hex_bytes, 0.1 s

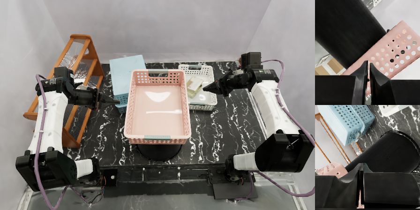R 208 599 504, -55 67 49, 44 74 -51, 0. L -168 568 413, 74 58 33, 19 -66 73, 0. Camera 864, -1 82 57, 100 1 0

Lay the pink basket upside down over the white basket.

6F08487BA79570096FFFF7AC7C8815848787652FFF
